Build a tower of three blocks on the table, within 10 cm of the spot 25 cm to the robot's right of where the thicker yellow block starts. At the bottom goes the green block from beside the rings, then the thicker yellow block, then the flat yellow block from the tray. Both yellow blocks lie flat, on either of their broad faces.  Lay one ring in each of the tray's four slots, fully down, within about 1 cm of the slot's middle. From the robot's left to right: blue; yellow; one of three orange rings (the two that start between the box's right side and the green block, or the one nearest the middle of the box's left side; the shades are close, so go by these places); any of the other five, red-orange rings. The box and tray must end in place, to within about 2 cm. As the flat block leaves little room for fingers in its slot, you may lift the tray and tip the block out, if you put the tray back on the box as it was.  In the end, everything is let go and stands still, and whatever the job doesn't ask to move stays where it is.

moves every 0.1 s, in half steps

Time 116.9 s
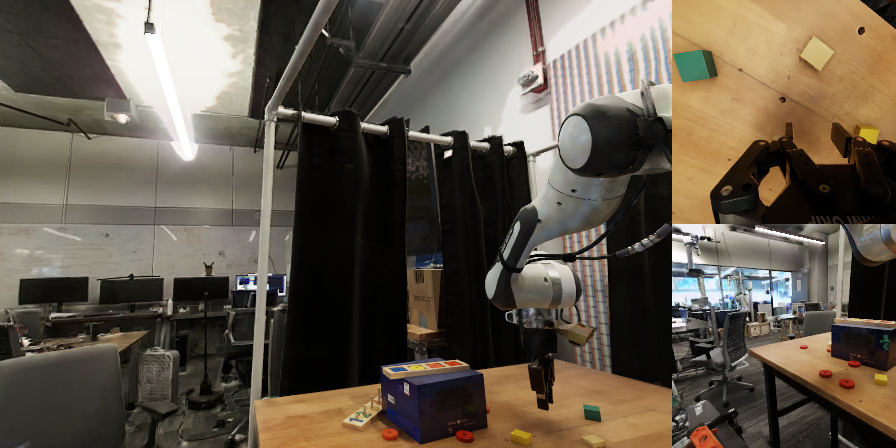C491 R616582447499600499431499428044e603459344

R425504456501514497500
R426506460503514497500
R450504470503512497500
R458506474501510497500
R465506475501510497500
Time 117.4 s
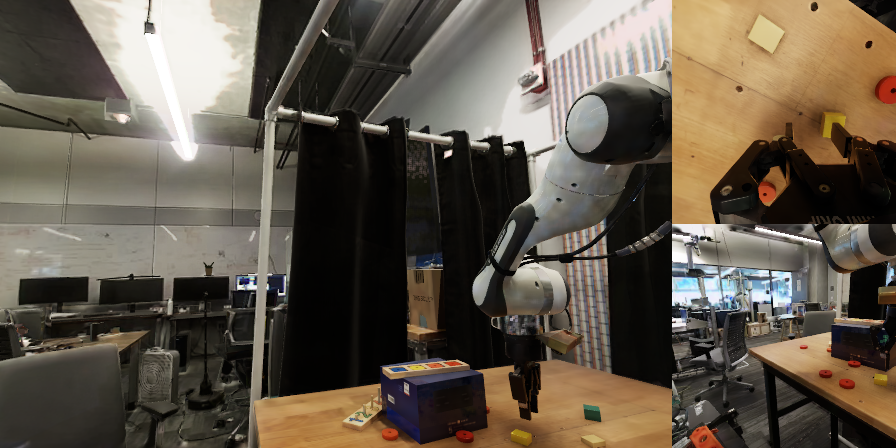C491 R604584441499600499427499431044e602457340

R474504482501508497500
R475504484503508497500
R477504485503506497500
R480504486503506497500
R483504489501506497500
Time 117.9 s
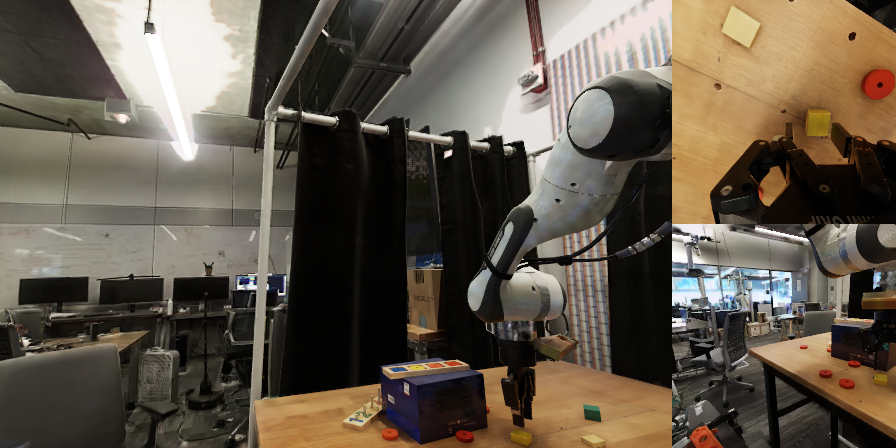C491 R599586438499600499426499432044e601456338

R486506492
R489506494
R492504497
R494508496
R495510498
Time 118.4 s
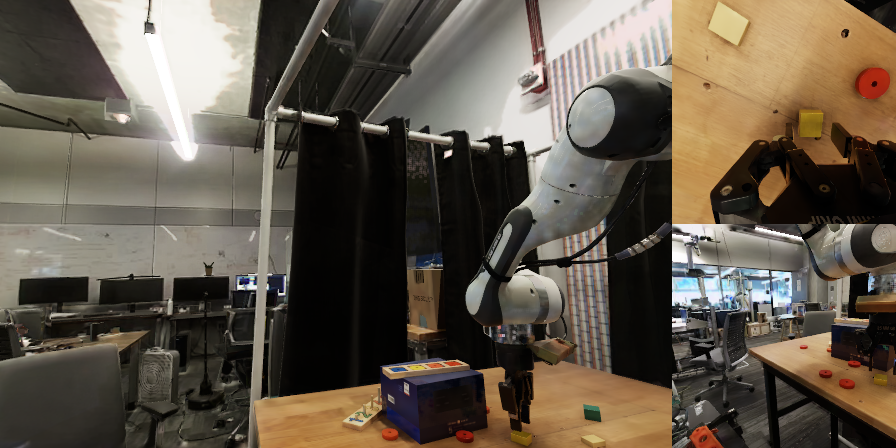C491 R597587437499600499426499433044e601456338

R496510500
R496506501
R499504503
R500502504
R500502504
R500502504
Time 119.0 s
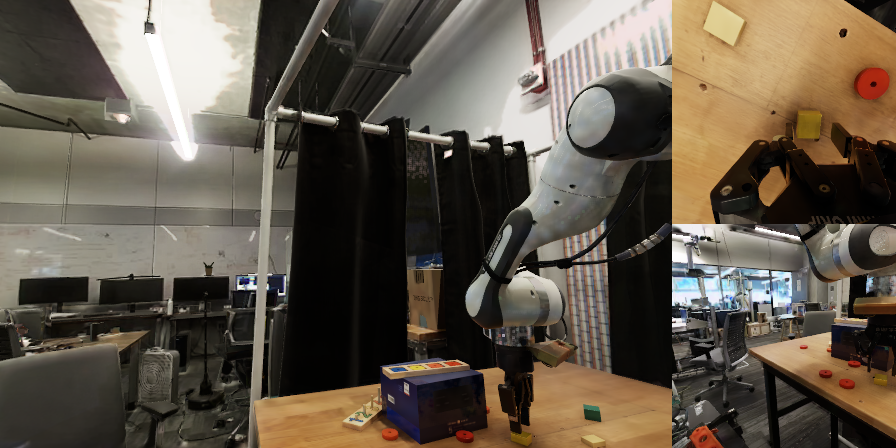C491 R596588436499600500426499433044e601456338

R500502504
R501502504
R503502503
R505502502
R503504501
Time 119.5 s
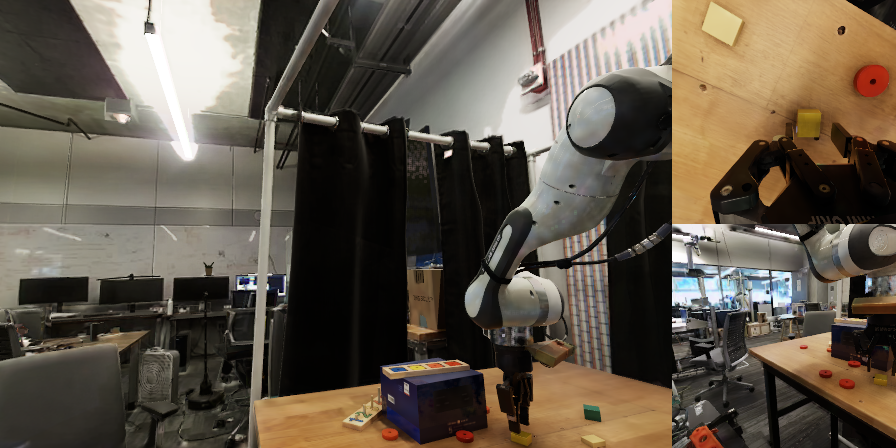C491 R596588436500600500425500434044e601456338

R503504501
hold
hold
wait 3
R501508502
R501518502
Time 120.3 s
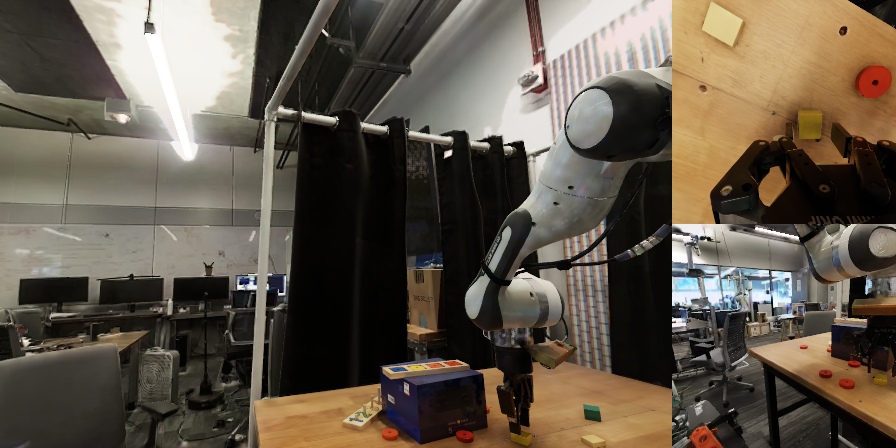C491 R596589437501600500425500434044e600457339

R501524502
R500528500
R497520499
R497512499
R496506500
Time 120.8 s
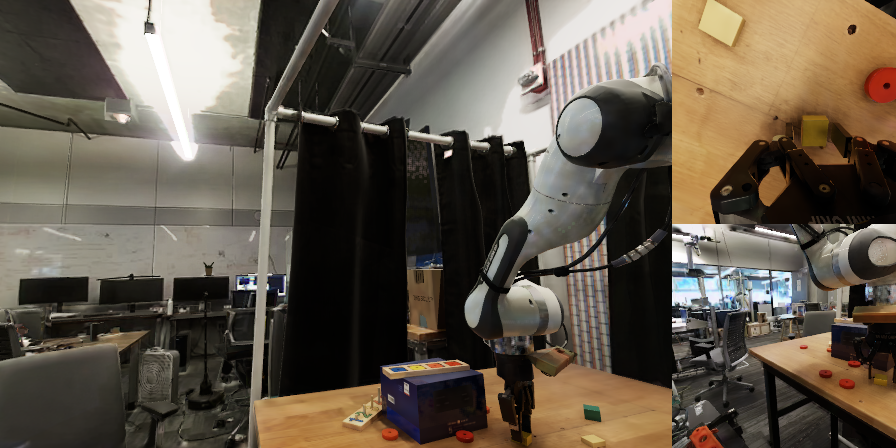C491 R597593437502600500425502434044e599458341

R496502500
R496500500
R495500498
R495500498500500504460
R497500499501498504460
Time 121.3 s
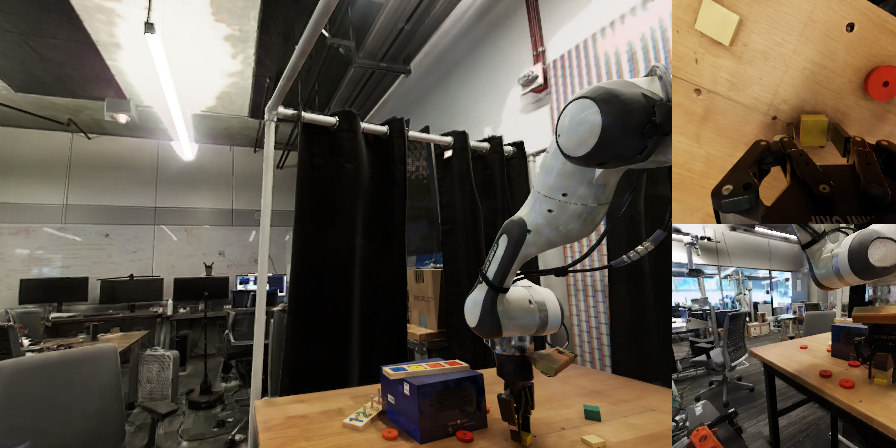C491 R597593437501600500424501435037e599458341

R497500499501496502460
R499500498501498502468
R499500498500498500474
R501500497500498500474
R501500497500500500474
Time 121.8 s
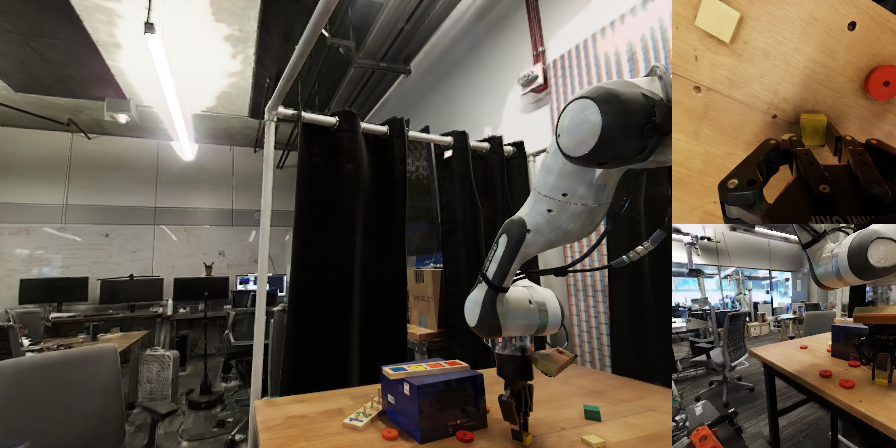C491 R596593437500600500425500434027e599458341

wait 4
R511486502
R522470507
R545458517500498500490
R564448527500494500490
R577446532497490499490
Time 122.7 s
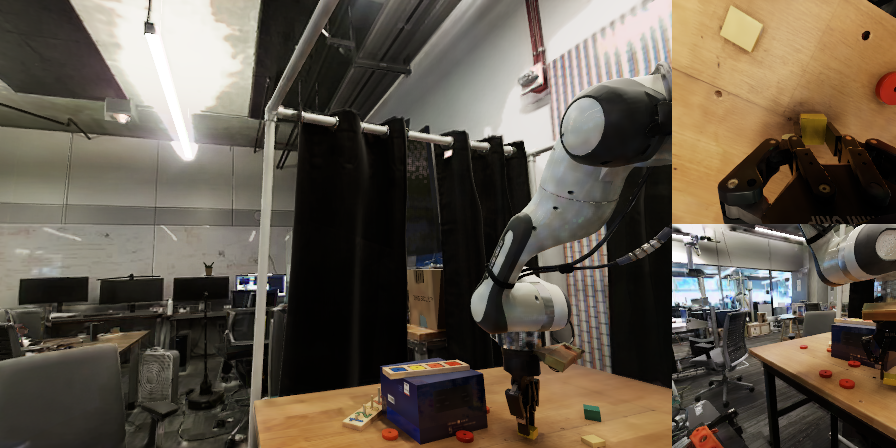C491 R603590439500600502425501434027e601457341

R582450535497488499490
R583456536496486500490
R582462539496486500490
R581468542496486500490
R580476546495488498490
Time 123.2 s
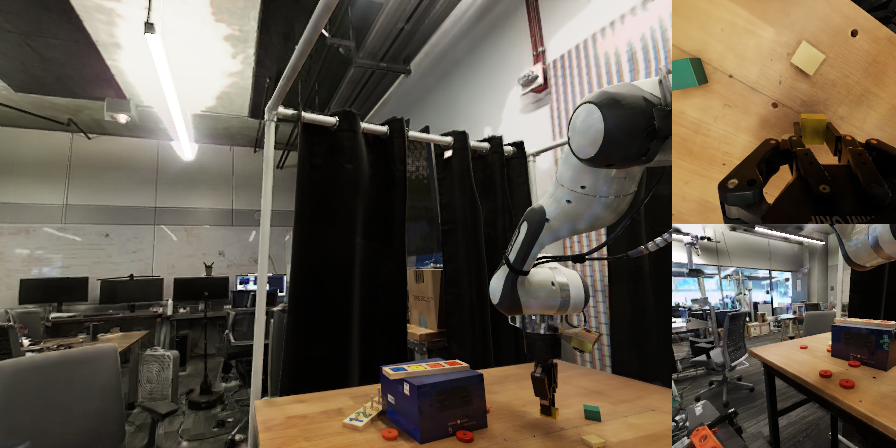C491 R619583445499600503430501428027e605457342

R581484548495488498490
R582490550495486498490
R582492552495486498490
R582494552493486498490
R582496552493486498490
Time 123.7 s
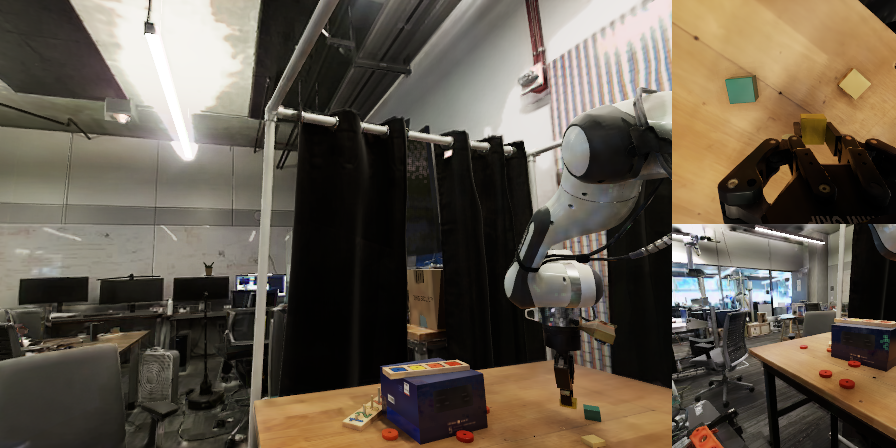C491 R634581451500600503436502423027e606460347

R580498552493488498490
R557500542495490498490
R550502541495492498490
R544504536495492498490
R534502532494494500490
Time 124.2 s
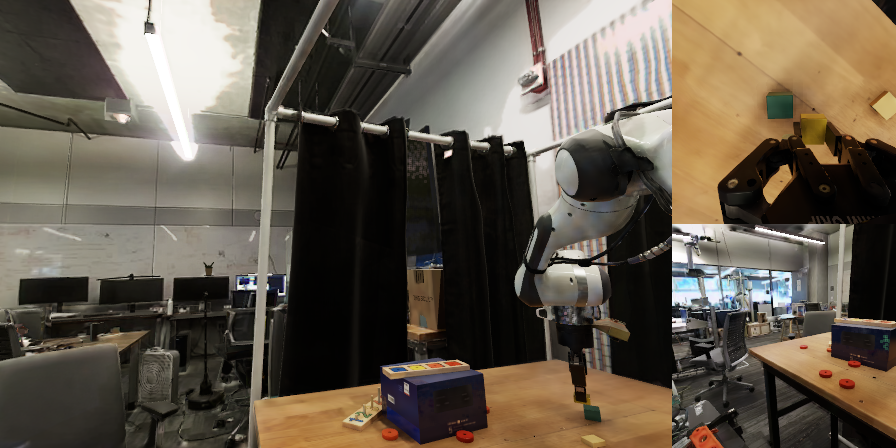C491 R646581456500600502440502420027e608464354

R533502530494496500490
R530504527496496500490
R525504527
R522506524
R517506521
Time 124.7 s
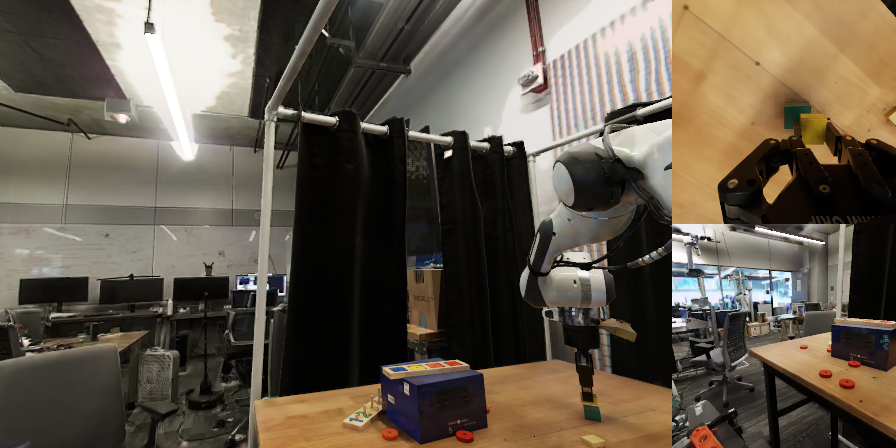C491 R651582459500600502441502419027e609466357

R514508520
R509504518
R507508517
R505510518
R504508516
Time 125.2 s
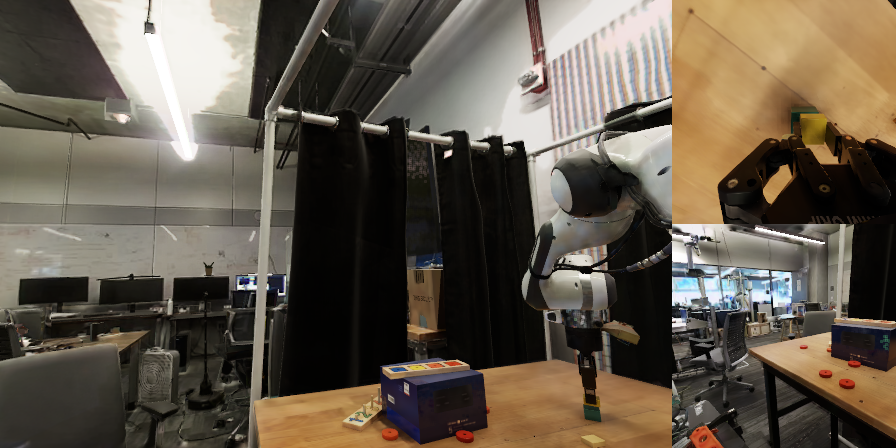C491 R653584459501600502441502419027e609468359

R501506514
R499502515
R499500515
R497498514
R497498514
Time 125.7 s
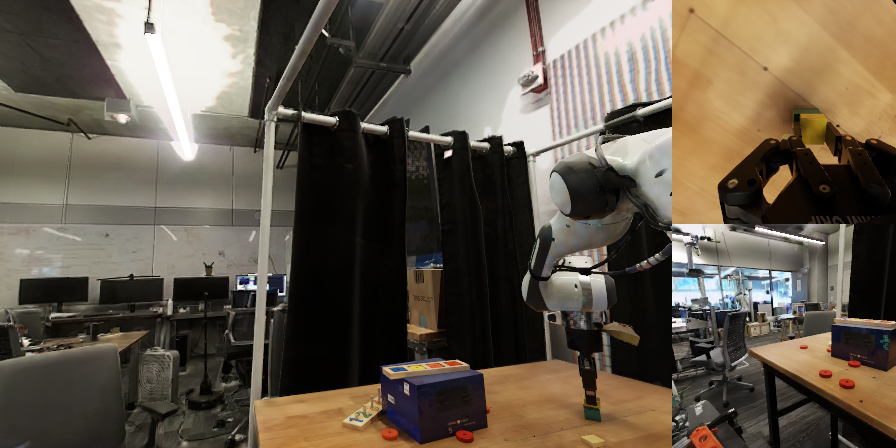C491 R654585460501600502441502419027e609468360

R498498511
R499500509
R500500504
hold
hold
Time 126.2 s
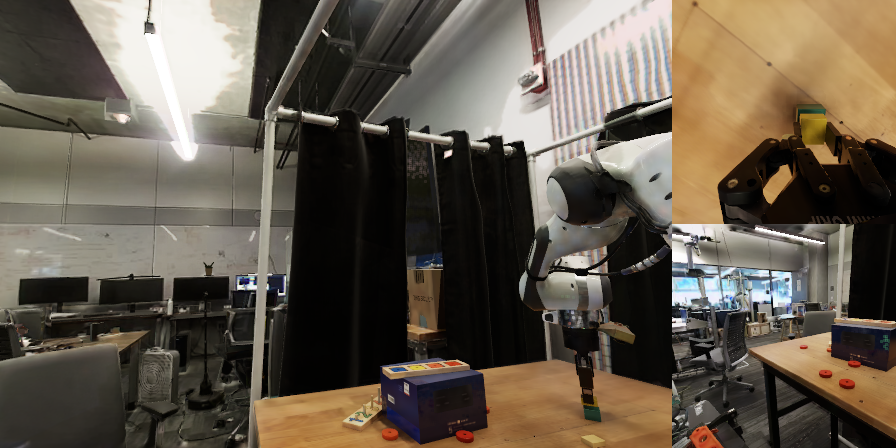C491 R653585462500600500442501419027e609470362

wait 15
R500504496
R502508495
R502512495
R502516495
R503514497
R504512499
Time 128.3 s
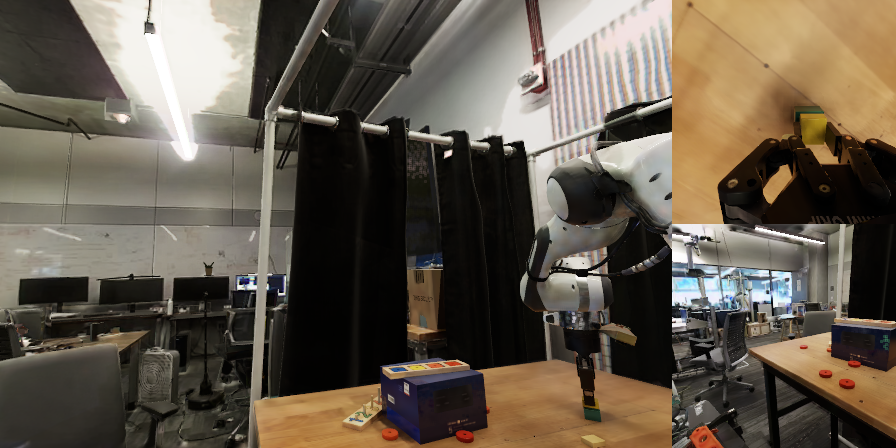C491 R653586461500600500442500419027e609470362

R504510500
R505508502
R503508503
R504506505
R501506504
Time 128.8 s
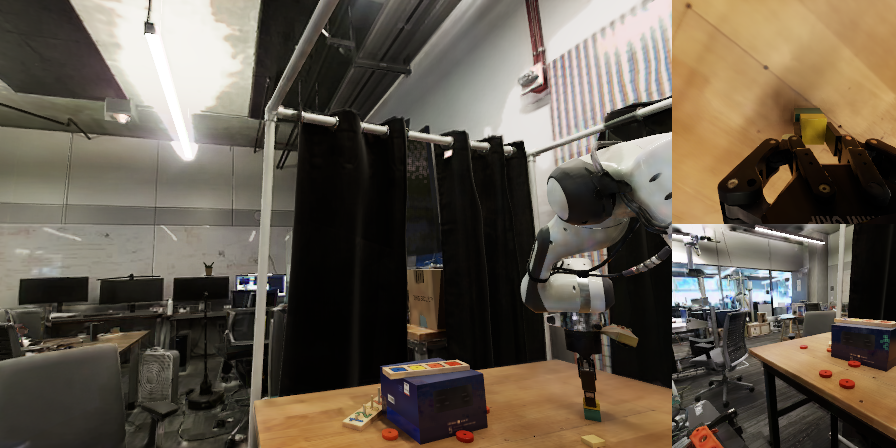C491 R654586461500600500442500419027e609470362

R501504504
R501502504500500500517
R500502504500500500517
R499502503500500500517
R501500502500500500511
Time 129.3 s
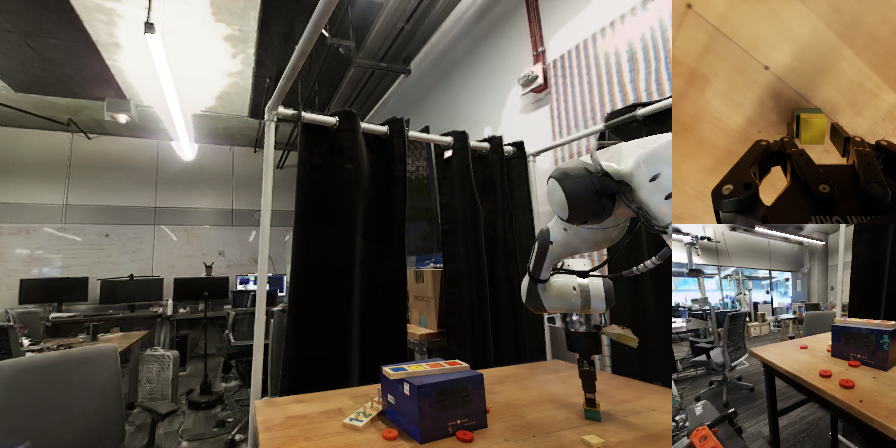C491 R654587461500600501442500419043e609470362

R501500502
hold
R499480503500500500505
R498462501500500500505
R486444486498512501500
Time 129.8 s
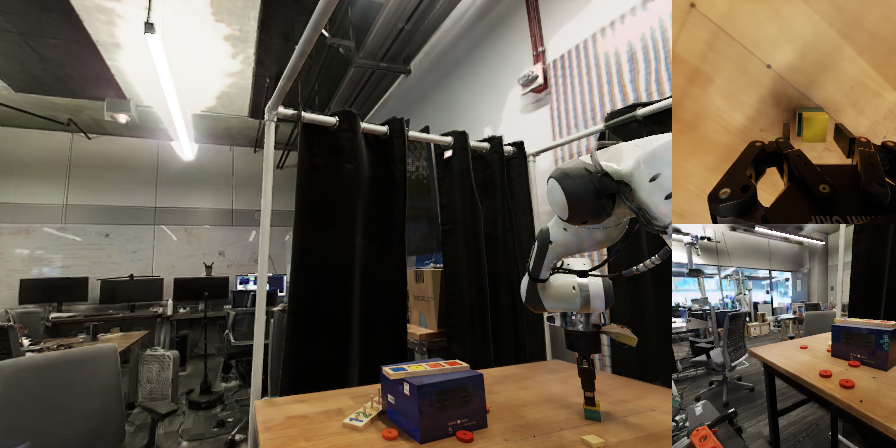C491 R654585462500600501442501419049e609469361

R474430465498524501500
R457434439496540501500
R447446420496548500500
R439466404494552500500
R437482398496554500500
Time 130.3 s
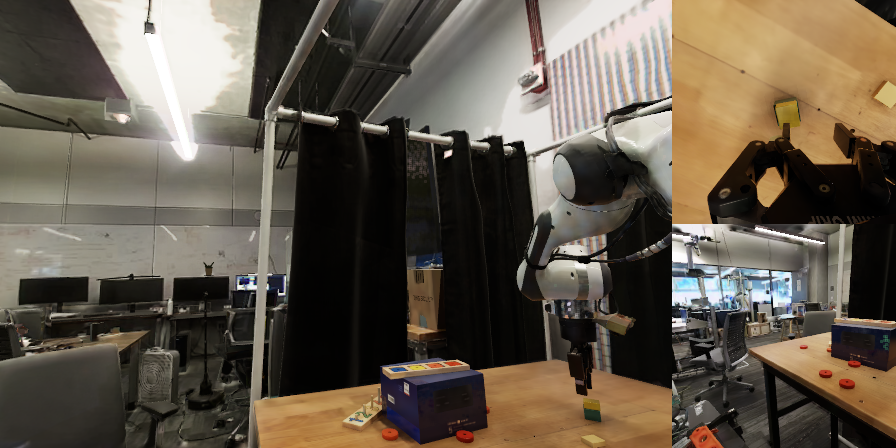C491 R647578455500600501425501434049e608464353

R439498399497554499500
R441508403500556500500
R444516406500554500500
R448518411500552500500
R462510431500538500500
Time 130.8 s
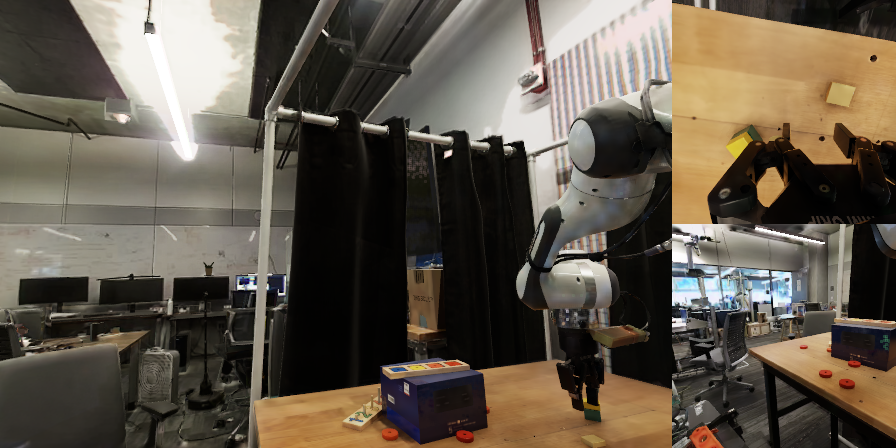C491 R637582442500600500408500461049e607458343

R469510441500534500500
R473508448502530499500
R480504459501524497500
R480506460501518497500
R483506466499514498500
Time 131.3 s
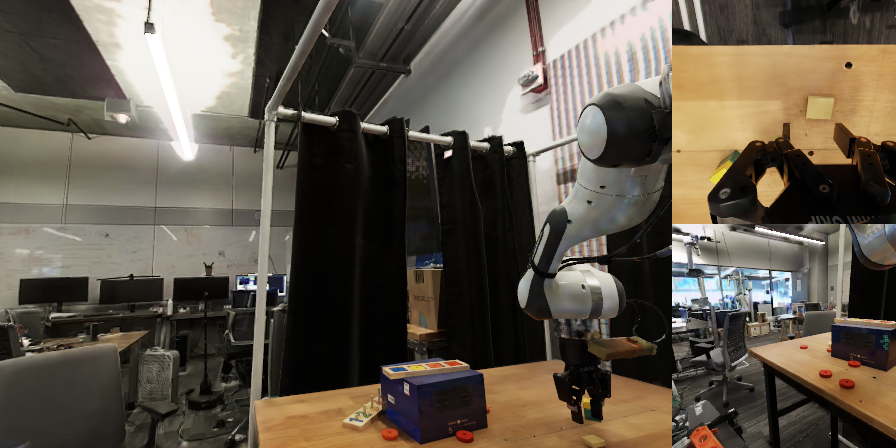C491 R633586436500600500404500474049e607457340

R486506469499512498500
R490504474499510498500
R491504478501508497500
R492504479502506499500
R493506481
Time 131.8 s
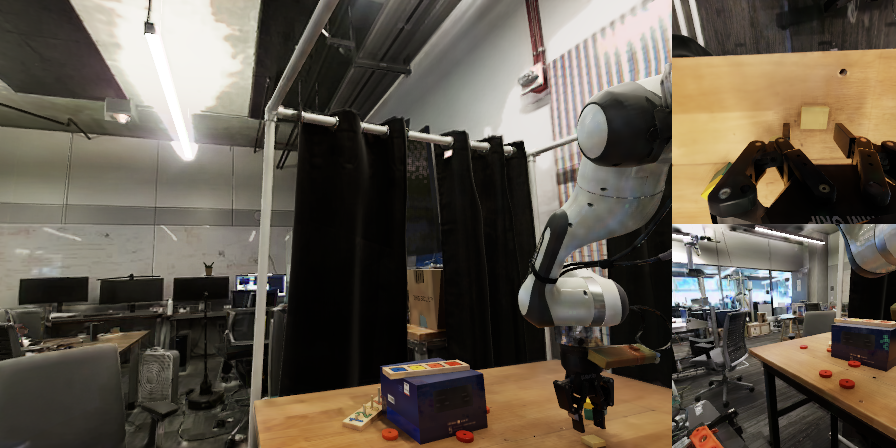C491 R632589434500600500403500476049e607457340

R491508482
R492504486
R491500488
R493496492
R491494493
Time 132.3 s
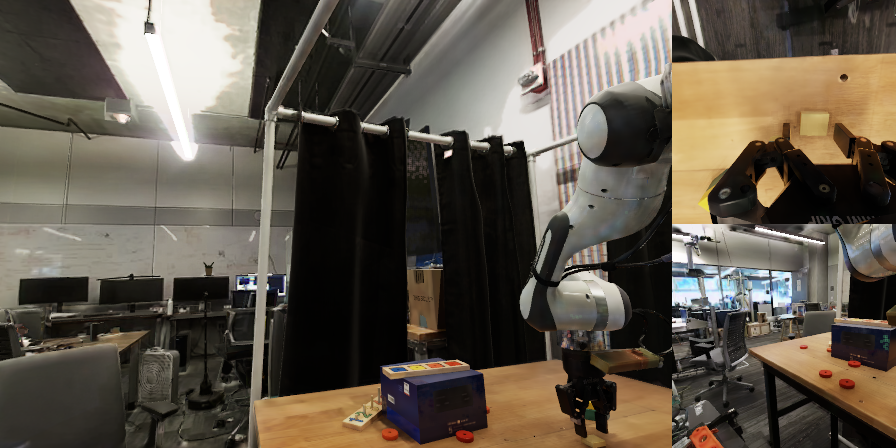C491 R632591433500600500403500477049e607457340

R491494493
R491494493
R493494494
R495492493
R500492494
R502494495
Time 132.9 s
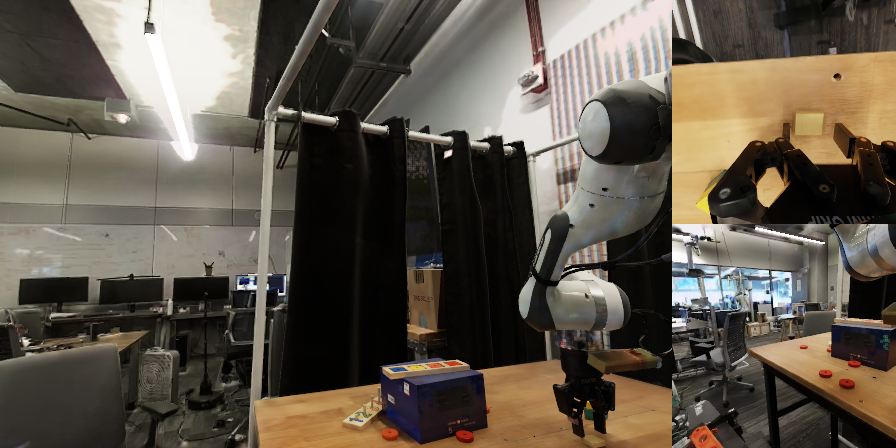C491 R631590432500600500402500479049e607456339

R503496497
R503498497
hold
hold
hold
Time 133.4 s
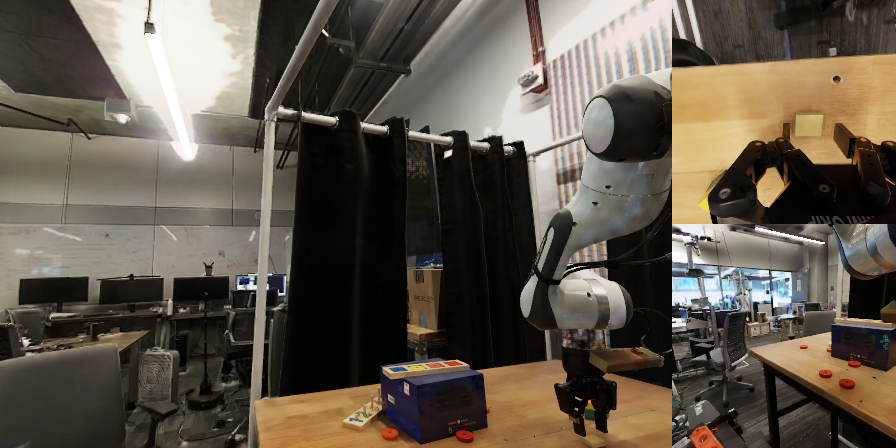C491 R631590432500600500402500479049e608456338

hold
R503508501
R503516501499498498500
R503522501
R503526503
R504522505
R503520507
